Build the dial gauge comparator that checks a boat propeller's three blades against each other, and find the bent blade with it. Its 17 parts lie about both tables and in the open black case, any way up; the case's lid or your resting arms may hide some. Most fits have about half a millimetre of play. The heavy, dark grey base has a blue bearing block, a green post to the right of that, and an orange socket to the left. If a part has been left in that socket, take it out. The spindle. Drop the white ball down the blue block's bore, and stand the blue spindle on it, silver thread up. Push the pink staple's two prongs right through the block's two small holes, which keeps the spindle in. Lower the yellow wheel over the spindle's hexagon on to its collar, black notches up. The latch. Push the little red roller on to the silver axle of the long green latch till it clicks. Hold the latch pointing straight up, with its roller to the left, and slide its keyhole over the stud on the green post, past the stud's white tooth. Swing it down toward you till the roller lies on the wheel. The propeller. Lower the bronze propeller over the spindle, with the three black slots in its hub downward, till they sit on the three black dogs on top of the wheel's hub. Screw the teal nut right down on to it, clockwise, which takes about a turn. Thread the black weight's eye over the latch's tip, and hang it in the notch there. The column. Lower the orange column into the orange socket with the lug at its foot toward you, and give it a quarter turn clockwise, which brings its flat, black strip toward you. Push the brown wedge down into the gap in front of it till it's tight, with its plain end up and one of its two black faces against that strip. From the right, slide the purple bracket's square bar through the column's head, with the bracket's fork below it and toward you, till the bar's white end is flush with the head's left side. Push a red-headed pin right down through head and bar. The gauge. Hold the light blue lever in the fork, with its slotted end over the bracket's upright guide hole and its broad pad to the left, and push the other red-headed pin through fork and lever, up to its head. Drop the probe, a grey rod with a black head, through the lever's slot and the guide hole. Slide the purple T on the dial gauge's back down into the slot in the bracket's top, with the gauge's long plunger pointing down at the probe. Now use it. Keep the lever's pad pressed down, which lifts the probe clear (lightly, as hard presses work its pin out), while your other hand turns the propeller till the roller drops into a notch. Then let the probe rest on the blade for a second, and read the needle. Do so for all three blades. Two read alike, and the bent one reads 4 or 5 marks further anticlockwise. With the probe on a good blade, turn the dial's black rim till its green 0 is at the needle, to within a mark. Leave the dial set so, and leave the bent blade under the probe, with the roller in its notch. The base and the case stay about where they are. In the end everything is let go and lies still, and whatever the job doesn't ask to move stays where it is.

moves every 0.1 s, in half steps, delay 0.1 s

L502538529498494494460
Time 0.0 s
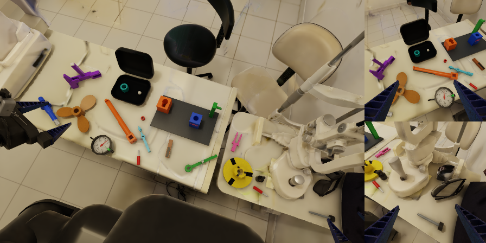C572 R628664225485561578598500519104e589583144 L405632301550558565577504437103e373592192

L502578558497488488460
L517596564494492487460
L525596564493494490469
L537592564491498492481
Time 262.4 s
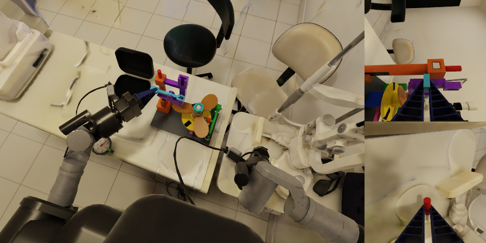C572 R572687280525585547535447577012e600616209 L477644328575501566502400500010e403652221

R443456583542478500490
R440454580540478503490e494510508
R436448573539476505490e495508506
R430442568539476505490
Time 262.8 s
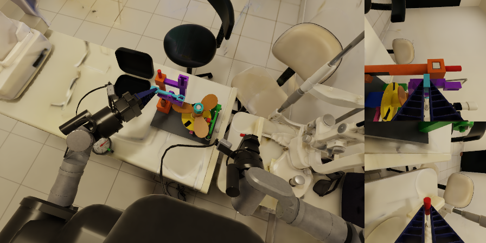C572 R560677297515566574525425562012e598619210 L477644328575501566502400500010e403652221

R424438555538476508490
R421438544534474509490
R418434532532474509490
R414432527530474510490
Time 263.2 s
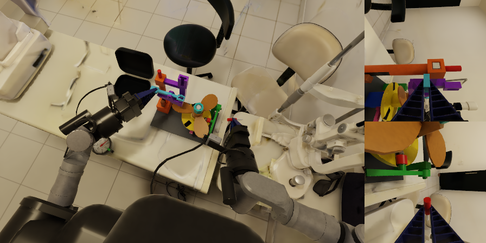C572 R544663309497544590519412544012e597622210 L477644328575501566502400500010e403652221

R409434518530472510490
R408434512529472508490
R404444499525468507490
R401446489524466505490
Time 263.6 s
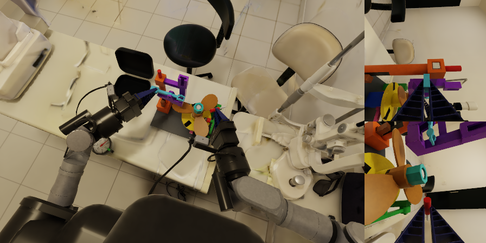C572 R525649312475523594518405527012e595625211 L477644328575501566502400500010e403652221

R402456478523464500490
R400462471520460498490
R407474473517458495490
R410482476516458491490
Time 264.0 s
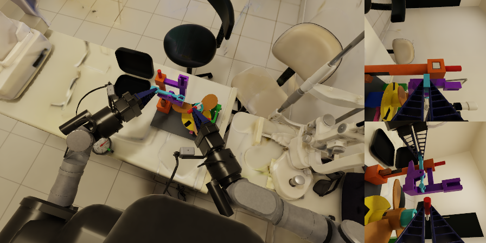C572 R504640307449508586512402516012e594626212 L477644328575501566502400500010e403652221

R420498484514458485490
R428508488512458484490
R440514495510464483490
R446512495510468485490
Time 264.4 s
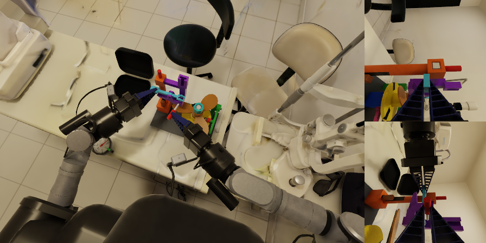C572 R488640303426507567498400509012e593624217 L477644328575501566502400500010e403652221

R465510502509476487490
R482510511504484493490
R495508520503492497490
R503508524
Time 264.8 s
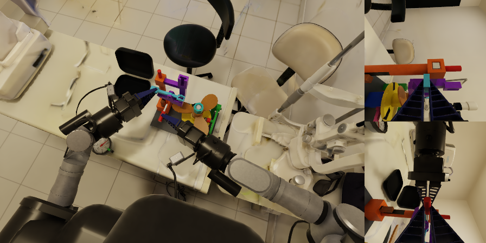C572 R481643303417510554490401503012e591624221 L477644328575501566502400500010e403652221

R508510527
R508508527
R507504517
R504500507
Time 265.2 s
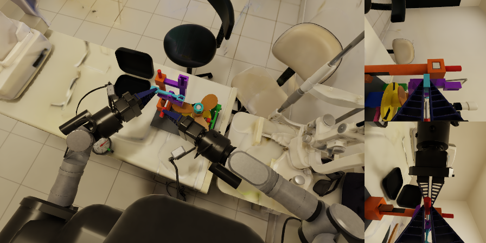C572 R482645307416510554490401503012e588627221 L477644328575501566502400500010e403652221

hold
hold
R502500501
R505500503499498498490
R506500505
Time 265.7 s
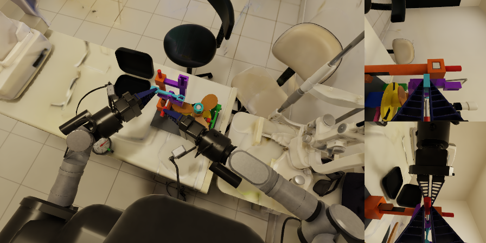C572 R482645307416510554490401503012e588627221 L477644328575501566502400500010e403652221

R504498507
R502498508
R502498508
R502498508
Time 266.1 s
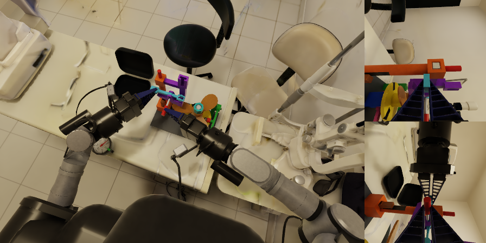C572 R483645308416511553489401503012e588627221 L477644328575501566502400500010e403652221

R501498504
R501498504
R502500506
R502500508
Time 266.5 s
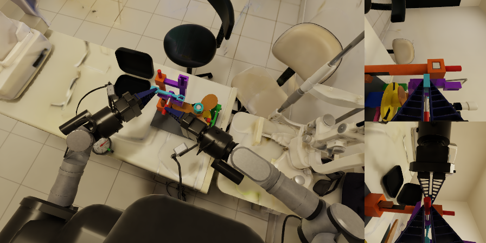C572 R483645309416511553489401503012e588627222 L477644328575501566502400500010e403652221

R502498508
R502498508
R502500506
R502500508
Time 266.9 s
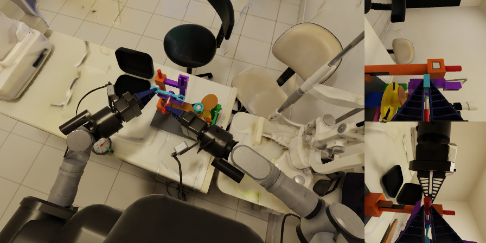C572 R483645310416511553489401503012e588627222 L477644328575501566502400500010e403652221

R502500508
R504500507
R504500507
R505500509
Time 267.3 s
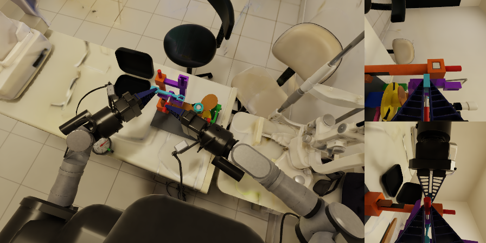C572 R484645311416511553489401503012e587628222 L477644328575501566502400500010e403652221

R504500507
R504500507
R505500509
R505500511
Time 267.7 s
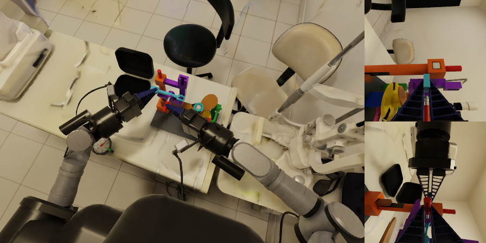C572 R484644312416511553489401503012e587628223 L477645328575501566502400500010e403652221

R505500509
R505500509
R502500506
R504500507
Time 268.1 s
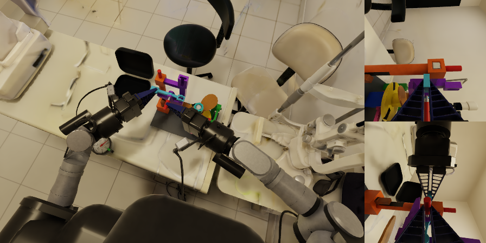C572 R484644313416511553489401503012e586628223 L477645328575501566502400500010e403652221

R504500507
R505500509
R505500509
R505500509
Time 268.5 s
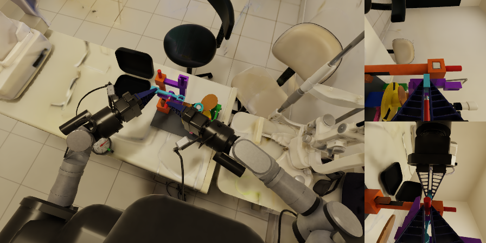C572 R485644314416511553489401503012e586628223 L477645328575501566502400500010e403652221

R502500508
R502500508
R504500507
R504500507
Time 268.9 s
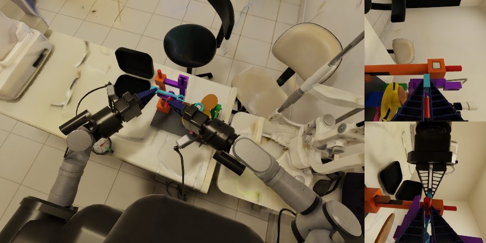C572 R485644315416511553489401503012e586628224 L477645328575501566502400500010e403652221

R505500509
R505500509
R504500507
R504500505
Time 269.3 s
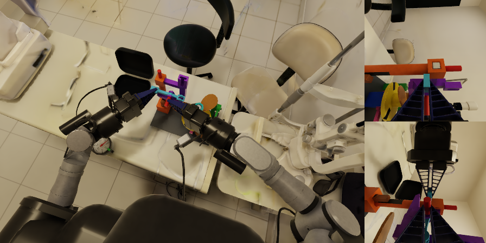C572 R485644316416511553489401503012e585629224 L477645328575501566502400500010e403652221

R504500505
R504500505
R504500505
R500500500
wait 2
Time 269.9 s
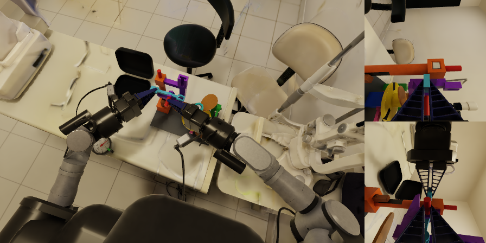C572 R485644316416511553489401503012e585629224 L476644329575501566502400500010e403652221

hold
hold
R500500500500498500514 L500500500500500500525
R500500500500498500513 L500500500500500500525
R500500500500500500510 L500502500501500502520
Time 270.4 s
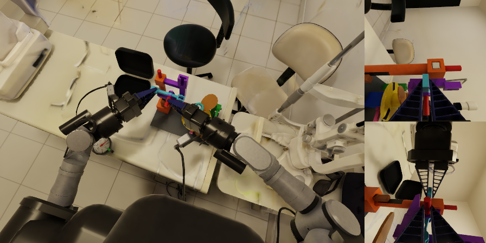C572 R485644317416511553489401503018e585628224 L477644328575501566502400500022e403652221

hold
hold
hold
hold
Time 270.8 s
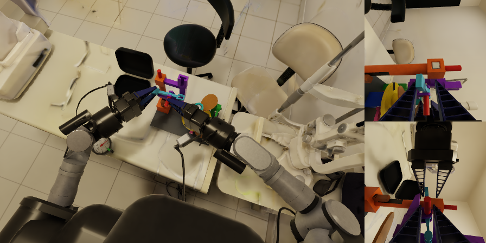C572 R485645316416511553489401503023e586628223 L477644328575501566502400499034e403652221

R534496480 L474500476
R564492456 L449500452
R578506432 L457506458499504504500
R569516415 L481508472498508507500
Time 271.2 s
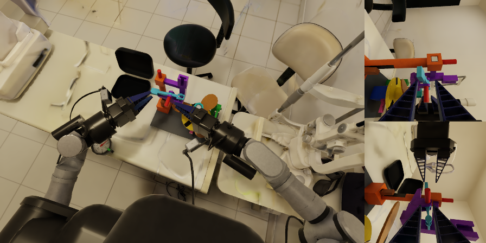C572 R494644310416511553489401503023e590628215 L471645323576502565503400499034e400650216

R567524408496502501509 L503516466496522516500
R567522410496502501509 L512526455495532524500
R567524408496502501505 L512528455493534527540
R569526409 L512524457495534524540
